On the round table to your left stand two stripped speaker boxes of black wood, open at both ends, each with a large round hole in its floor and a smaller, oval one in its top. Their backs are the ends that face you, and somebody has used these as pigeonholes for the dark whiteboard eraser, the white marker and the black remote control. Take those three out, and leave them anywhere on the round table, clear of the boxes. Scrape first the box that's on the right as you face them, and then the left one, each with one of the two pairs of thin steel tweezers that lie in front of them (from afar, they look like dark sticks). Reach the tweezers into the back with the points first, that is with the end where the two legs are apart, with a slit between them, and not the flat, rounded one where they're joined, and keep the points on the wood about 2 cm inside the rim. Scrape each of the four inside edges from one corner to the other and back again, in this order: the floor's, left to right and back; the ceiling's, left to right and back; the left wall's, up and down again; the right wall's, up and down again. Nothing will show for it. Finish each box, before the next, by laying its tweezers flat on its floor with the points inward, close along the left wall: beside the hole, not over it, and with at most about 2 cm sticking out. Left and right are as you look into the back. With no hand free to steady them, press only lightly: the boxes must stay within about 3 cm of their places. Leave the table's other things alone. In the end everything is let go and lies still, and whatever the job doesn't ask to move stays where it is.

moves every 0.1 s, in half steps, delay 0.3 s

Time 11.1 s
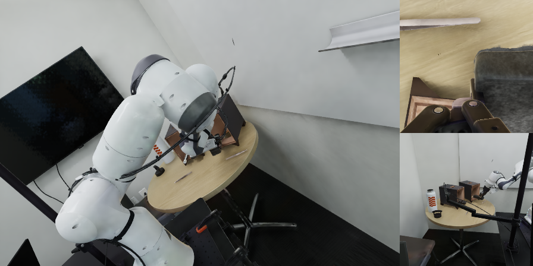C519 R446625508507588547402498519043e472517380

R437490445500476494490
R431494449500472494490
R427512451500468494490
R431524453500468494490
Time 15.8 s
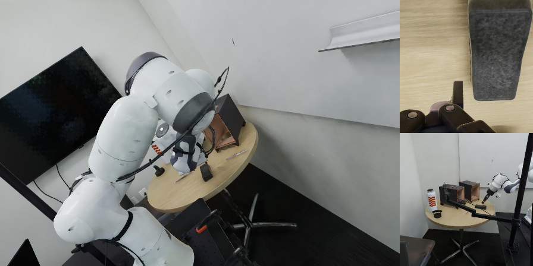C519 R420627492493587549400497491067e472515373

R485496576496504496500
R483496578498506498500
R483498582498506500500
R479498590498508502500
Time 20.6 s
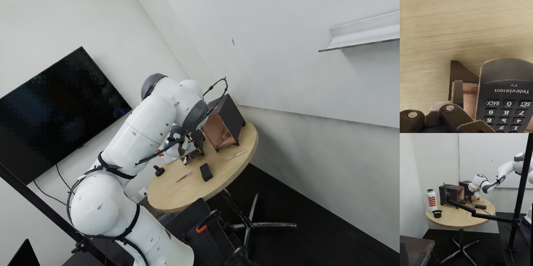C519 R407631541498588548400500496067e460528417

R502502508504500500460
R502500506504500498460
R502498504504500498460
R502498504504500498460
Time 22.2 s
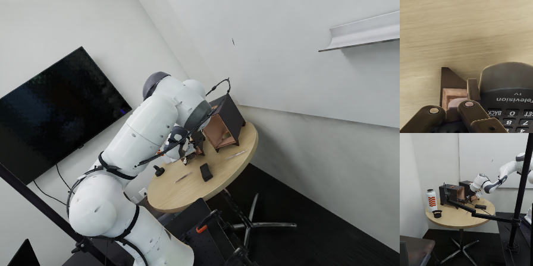C519 R405629535495587549400497496047e463527412

R484466400498502492490
R472466398498502492490
R453472425498498492490
R437480453498496490490
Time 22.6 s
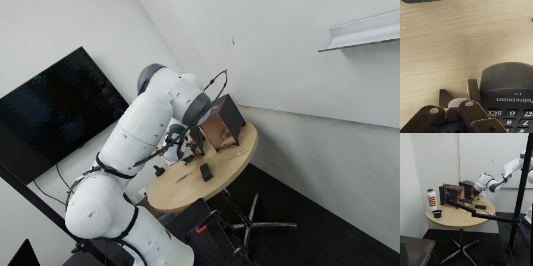C519 R404626523495588548400496496047e465521405

R426486481498496490490
R442488495498498490490
R440492513500498490490
R440492529500496492490
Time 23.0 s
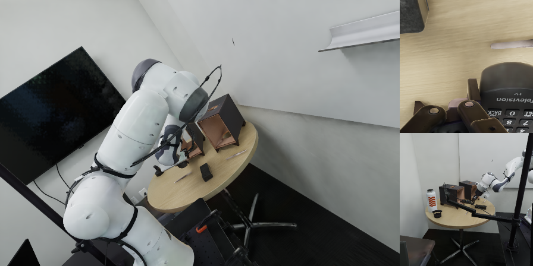C519 R395624513492588547400495492047e465517402

R435494543502496492490
R451494539502498494490
R449500547500498496490
R447502555498496496490
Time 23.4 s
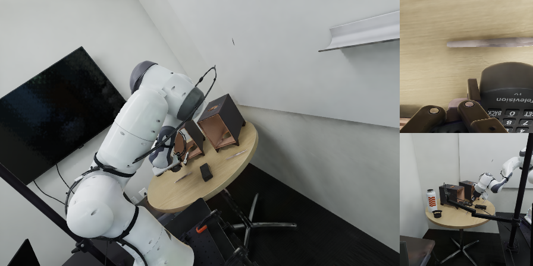C519 R384624514492588547401497488047e462517409

R443508565498496498490
R455510551
R453522553496494498490
R455532555494492496490
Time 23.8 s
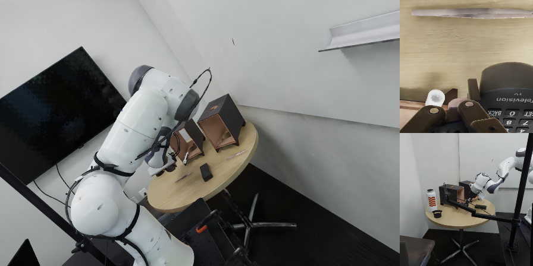C519 R376623520492587548401499485047e457518416

R461534553494492496490
R469546542494494498490
R478552530494496498490
R490550518494498498490
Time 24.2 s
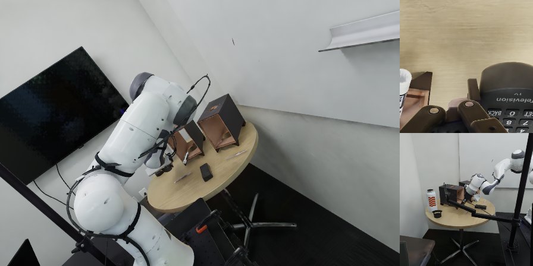C519 R367625530491587549402499482047e451523425

R498546510
R502538506
R502530504
R502524504
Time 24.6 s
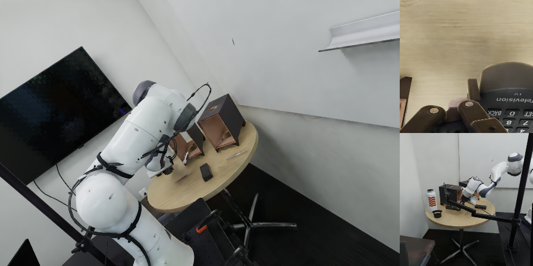C519 R363631534490588547402499481047e447529430

R500520504
R500518504
R500518504
R498518502
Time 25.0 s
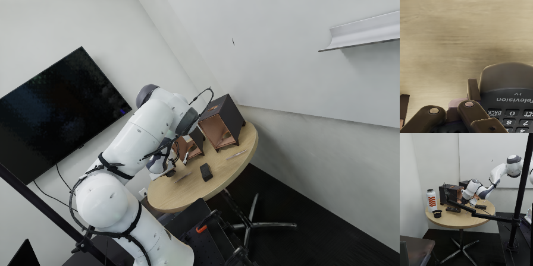C519 R363637534490588546402499481047e447533432

R498512502
R498506502
hold
hold
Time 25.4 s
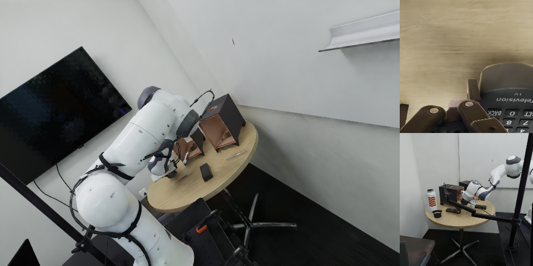C519 R363640534491588546402499481047e447535432

hold
hold
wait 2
R500498500500498500524
R500498500500500500524
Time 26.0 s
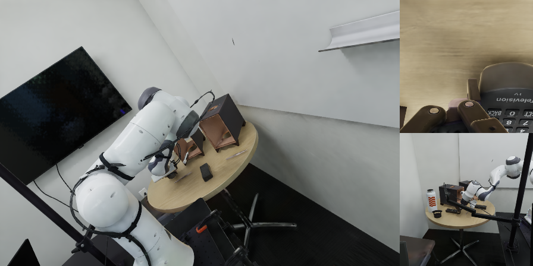C519 R363641535490588546402499481047e446535432

R500498498500500500524
R502500498498500500516
R502486494498500500508
R504472488
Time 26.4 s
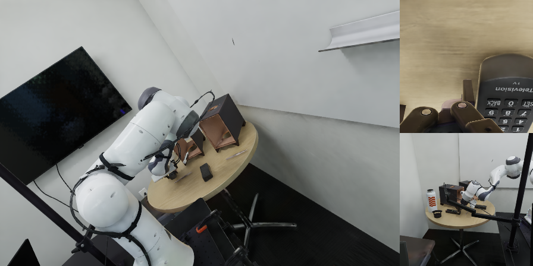C519 R363641535490588546402500480059e446535432

R510436476498502500500
R519402462
R549400463498514498489
R581412467498524494489
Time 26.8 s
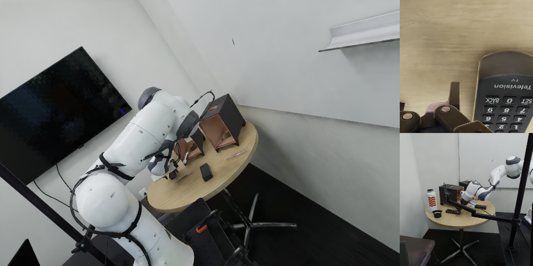C519 R363640535490588546402500480071e446535432

R594436473496530492492
R594458481496536492490
R584474487496536494490
R572482491496534496493
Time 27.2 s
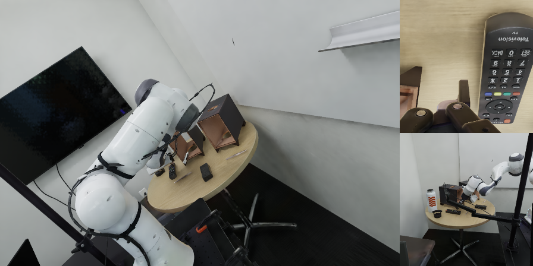C519 R367627535490587548401497484060e450528428

R558486491496528496500
R550486491496526496495
R546484493496524496494
R542484495498522496500
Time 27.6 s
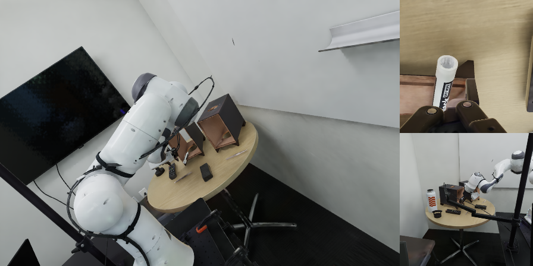C519 R378624536497588548400498498050e453524424

R540484495498520496500
R536484495498518496500
R532486494498516498500
R532486494498516498500
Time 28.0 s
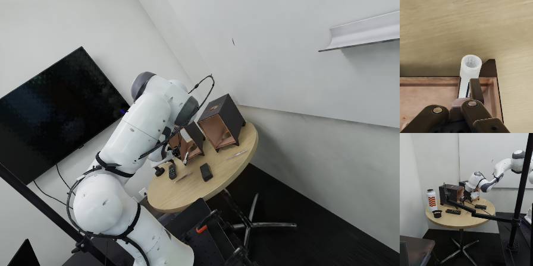C519 R383623536501588548400498505044e453523423

R532486494498516498500
R530486494498516496500
R524488492498514496500
R520488490498512496500
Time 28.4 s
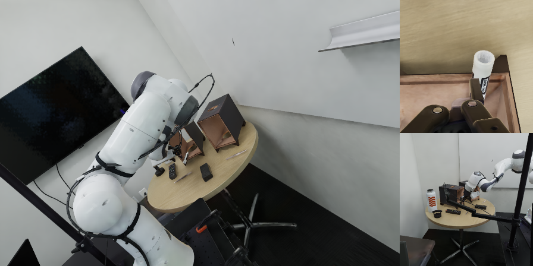C519 R385623537503588548400498509044e454523423

R516488490498510496500
R516488490498510496500
R516488490498510496500
R514488490498508496500
